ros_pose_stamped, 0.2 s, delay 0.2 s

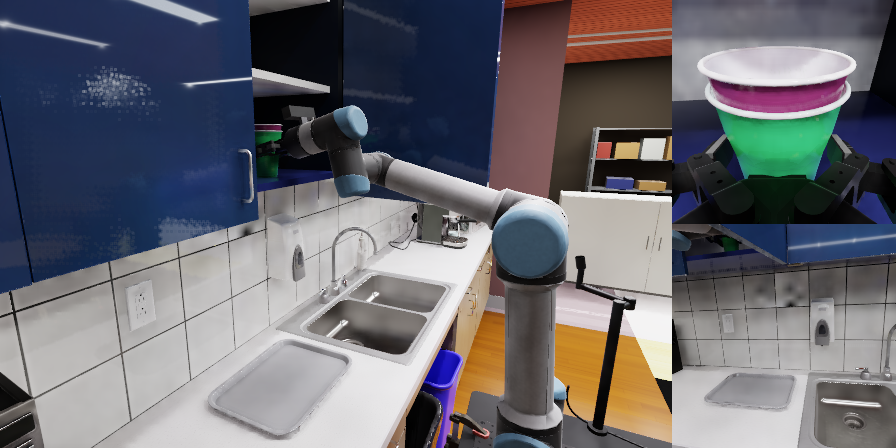R 687 77 703, 96 -13 -26, -13 -99 0, 85. Camera 44 898 746, 45 -86 -22, -88 -47 0
pose: {position: {x: 0.6872, y: 0.0768, z: 0.7034}, orientation: {x: 0.793, y: -0.054, z: 0.605, w: 0.041}}
gripper: {position: 0.0849}

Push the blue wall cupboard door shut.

pose: {position: {x: 0.6767, y: 0.0782, z: 0.7060}, orientation: {x: 0.793, y: -0.054, z: 0.606, w: 0.041}}
gripper: {position: 0.0850}
